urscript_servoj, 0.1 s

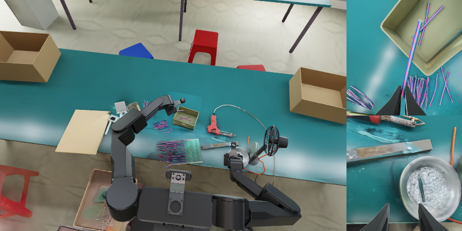R joints -14 59 46 -128 -38 -54 64, 350 -316 104, 57 -11 -82, 1 -99 14, 35. L joints 72 -16 -76 53 58 -25 -68, 616 76 135, 27 -13 -95, -87 -46 -18, 5. Camera -102 18 1269, 52 3 -86, 10 -99 2
servoj([-0.2491, 1.0332, 0.7996, -2.2254, -0.6620, -0.9391, 1.1113]) # right
rq_move(166) # right
servoj([1.2619, -0.2767, -1.3203, 0.9322, 1.0150, -0.4407, -1.1827]) # left
rq_move(243) # left

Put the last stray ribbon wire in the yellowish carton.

rq_move(165) # right
servoj([1.2868, -0.1355, -1.3878, 0.8162, 0.9198, -0.5000, -1.1234]) # left
rq_move(253) # left
